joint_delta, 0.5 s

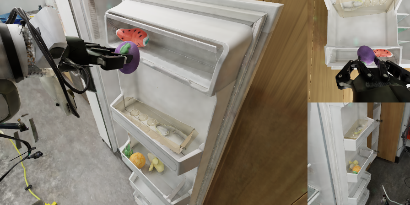R joints 11 -18 -12 -104 10 154 -14, 643 -35 708, 92 7 -38, -8 100 0, 52. Camera 438 -421 915, 47 60 -65, 77 -64 -3

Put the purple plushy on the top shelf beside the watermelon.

R513609479623536483484460
